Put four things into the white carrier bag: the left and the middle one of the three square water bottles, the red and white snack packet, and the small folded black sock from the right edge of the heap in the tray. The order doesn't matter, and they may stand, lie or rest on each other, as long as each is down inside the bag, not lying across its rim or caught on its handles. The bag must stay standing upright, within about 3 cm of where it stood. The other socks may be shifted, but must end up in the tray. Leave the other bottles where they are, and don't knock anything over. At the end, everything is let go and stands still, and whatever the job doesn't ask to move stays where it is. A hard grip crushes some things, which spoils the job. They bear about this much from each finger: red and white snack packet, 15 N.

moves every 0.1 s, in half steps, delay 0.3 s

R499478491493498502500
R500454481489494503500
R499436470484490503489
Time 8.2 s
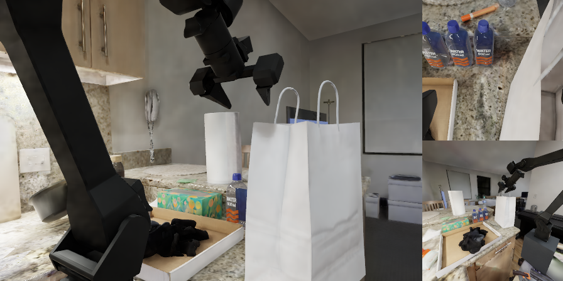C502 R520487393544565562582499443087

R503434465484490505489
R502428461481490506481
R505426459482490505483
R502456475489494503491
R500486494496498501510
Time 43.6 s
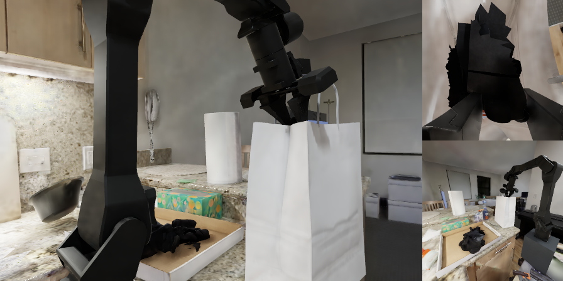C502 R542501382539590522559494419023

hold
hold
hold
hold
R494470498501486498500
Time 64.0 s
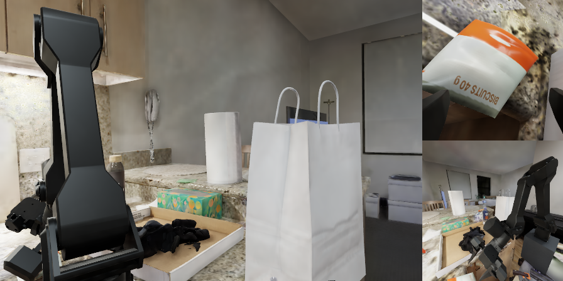C502 R405566399447565555522448583069

R504532493537470476500
R507528492537470476500
R508524490535474478500
R508520488532476481500
R508518488529480482500
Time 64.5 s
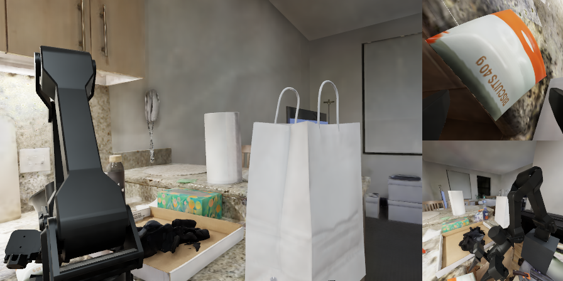C502 R405574399442557558489424564069

R506512489526484485500
R505508491518488489500
R502506494510492495500
R503504497
R502502501
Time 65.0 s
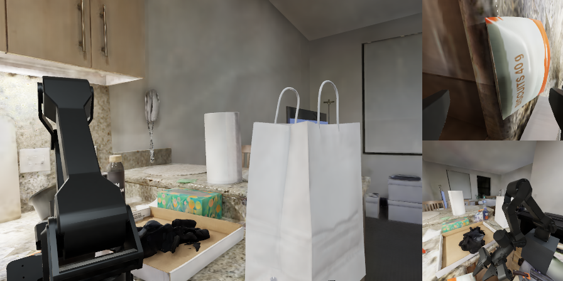C502 R407578396438550560467414538069

hold
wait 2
R482502517
R450502549503500503500
R441500557507500504500
R469500532
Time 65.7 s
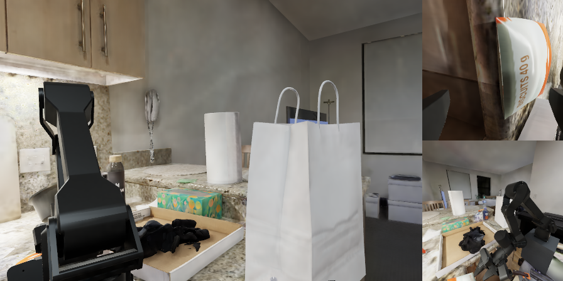C502 R407579396437549560465413535069

R494502506
hold
hold
hold
hold
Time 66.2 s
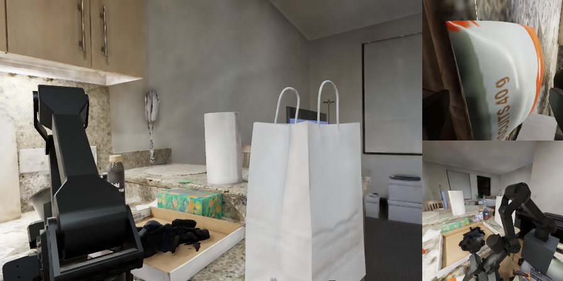C502 R399579404436546562467411532069

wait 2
R500506500498502499495
R499508502500502500495
R502508501500500500495
R503506499
R506502496500500500495
R504498493500500500495
R504498493500500500495
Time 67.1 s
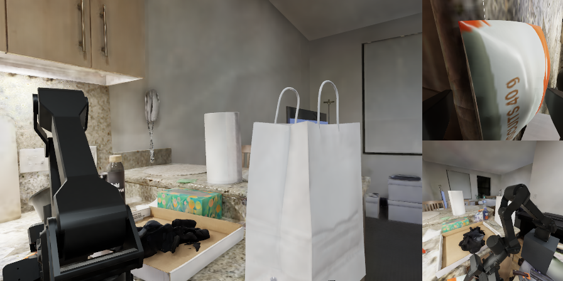C502 R399580404437547562467412533062

R506496494500500500495
R506498494500500500495
R506496494
R504502495
R501496498500500500495
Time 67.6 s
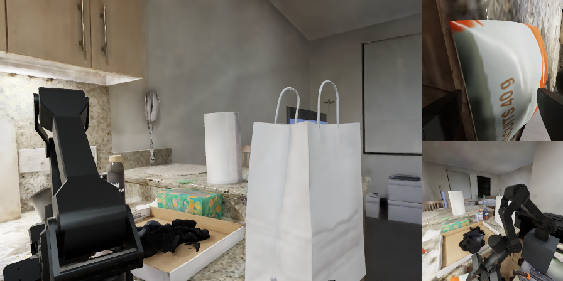C502 R400580402436546562467411533049

R497492501500500500495
R499490502500500500495
R498490499498500499495
R499488502500500500495
R497488501500500500495
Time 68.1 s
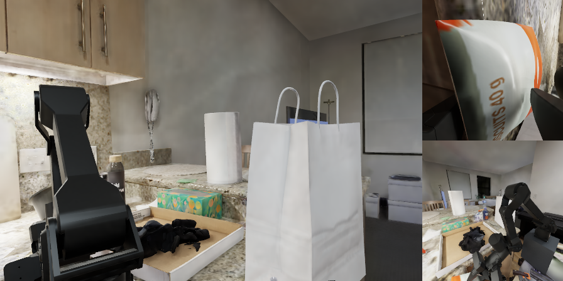C502 R401579402437547562467411533043

R497492501
hold
hold
hold
hold
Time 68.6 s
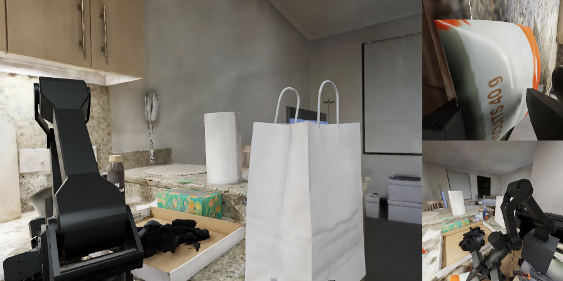C502 R401577402437547561467412533036

R506464502
R510430503
R530410499499504502500
R545404492498508506500
R558410490496520511500
R559420488496530520500
R561430486495534522500
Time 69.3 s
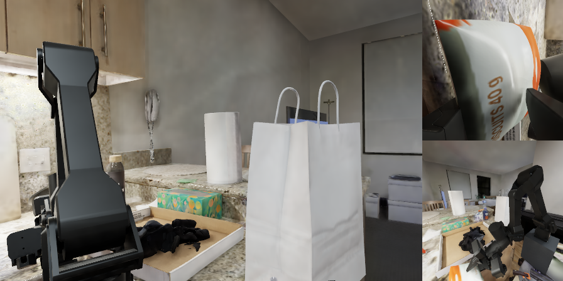C502 R404563402437546563468411534036

R563432487495534522500
R563436487493534521500
R566440486493534521500
R568440486493534521500
R568442486495534522500
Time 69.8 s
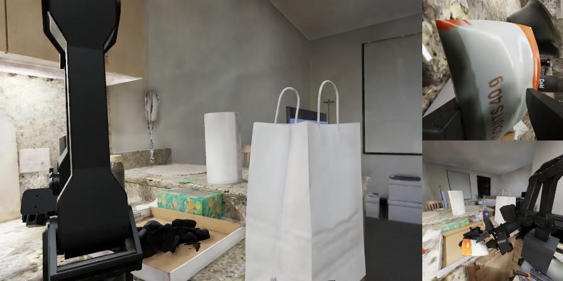C502 R419543400449540576492410542036

R568442484496534520500
R568444484496534520500
R570444485493534521500
R570442485493534521500
R571442483495534522500
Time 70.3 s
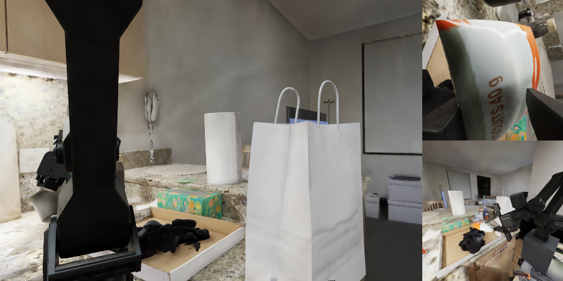C502 R435529396467537587521413545036

R571444483495534522500
R571446483495534522500
R573446484496534520500
R573446484496534520500
R573446484495534522500
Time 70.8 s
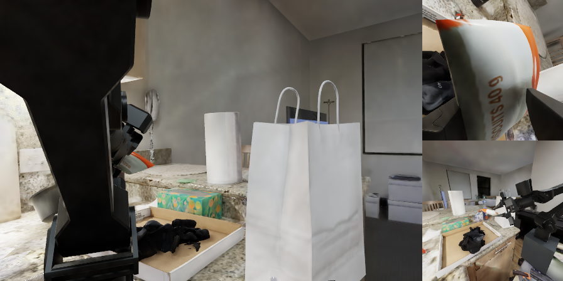C502 R453515393488538592548421539036

R571446483495534522500
R571446483495532522500
R573446484495532522500
R573448484495534522500
R573450484495534522500
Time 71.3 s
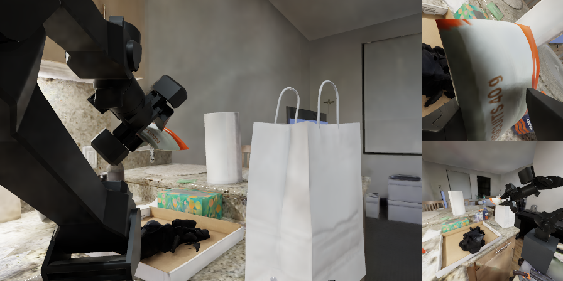C502 R471501390510542590571433523036

R573448484496534520500
R572450486495532522500
R572450486495532522500
R575452484493534521500
R572450486493534521500
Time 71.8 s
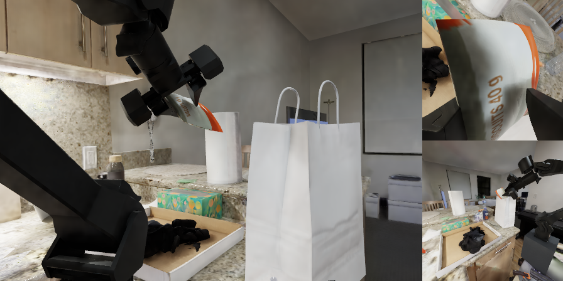C502 R490488386528549583586449502036

R574450486495534522500
R574450486496534520500
R574450486496534520500
R573450488496534520500
R575452489495534522500
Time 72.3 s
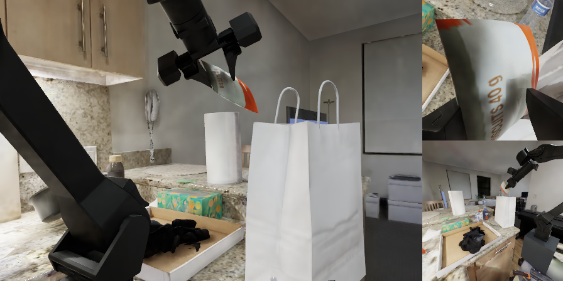C502 R508476382541560569591465477036

R575452491495534522500
R573450495496534520500
R575450495496534520500
R546470496496520511500
R513490498499506504500
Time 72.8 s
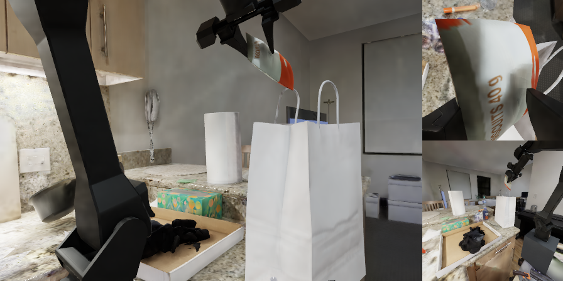C502 R527464380547571553585479452036

hold
hold
R503504503502500501500
R510516509503504505500
R517532514506510508500
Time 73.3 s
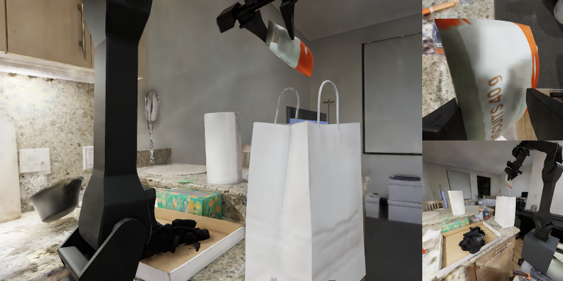C502 R535459380548575545580483442036

R522548518510516514500
R527566521511520516500
R525578519513522519500
R524590518513522519500
R518594514513522519500
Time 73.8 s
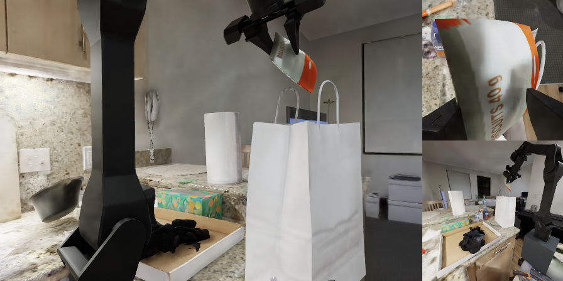C502 R538467382547576544576491435036

R514594509513524519500
R508588502511522516500
R503578499508518513500
R499560497507514511500
R498536499504508508500
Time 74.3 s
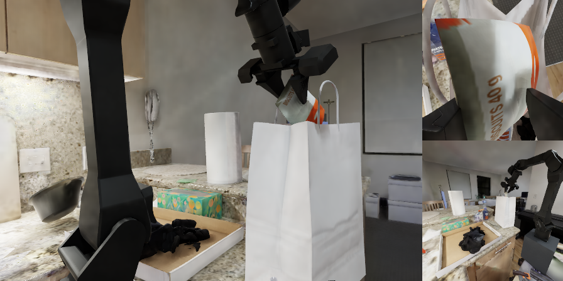C502 R543490386543579543561509421036

R500514500
hold
hold
hold
hold
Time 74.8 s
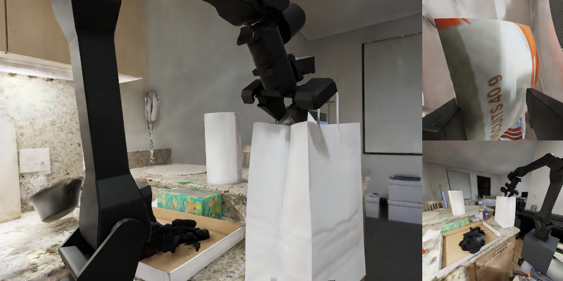C502 R542500385542581542553516417036

R500500500500500500513
R500500500500500500513
R500500500500500500506
hold
hold
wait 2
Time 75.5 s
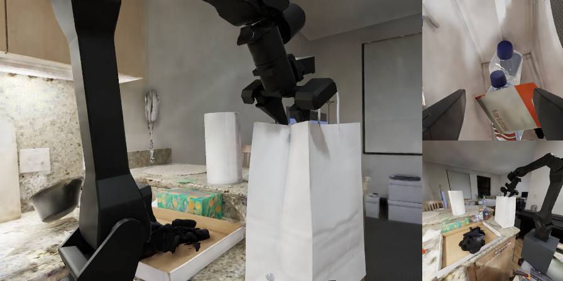C502 R542500385542581542553516417047

hold
R496472494503500499500
R490442491505500497500
R487412487508500494500
R483402486508502494500
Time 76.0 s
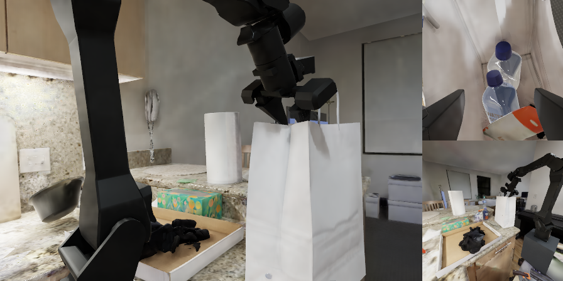C502 R542499385542581542553516417048

R482396484508500494500
R480396483506500494500
R489440490
R495480496
hold
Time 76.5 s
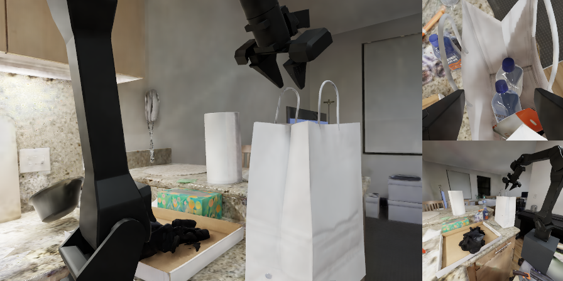C502 R539477382545576547553519418048

hold
hold
hold
hold
hold
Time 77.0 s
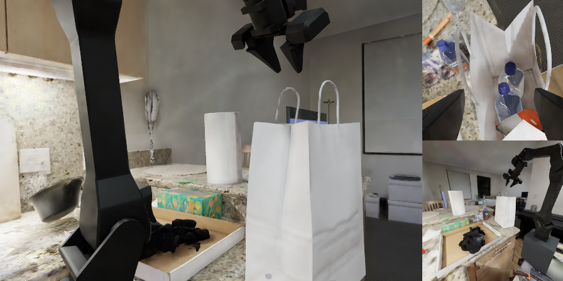C502 R538472382545575548554520418048

hold
hold
hold
hold
hold
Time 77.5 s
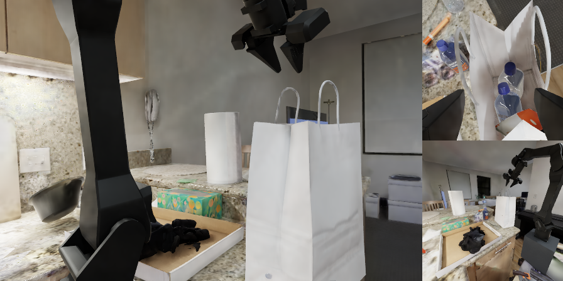C502 R538472381546575548554520418048

hold
hold
hold
hold
hold
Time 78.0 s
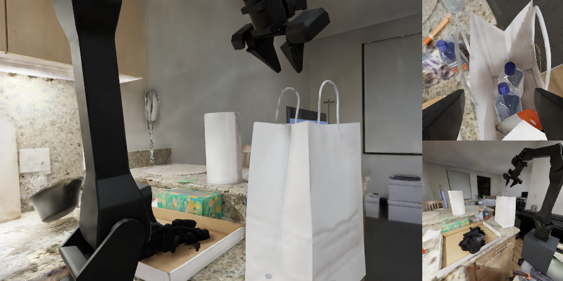C502 R538472381546575548554520418048

done
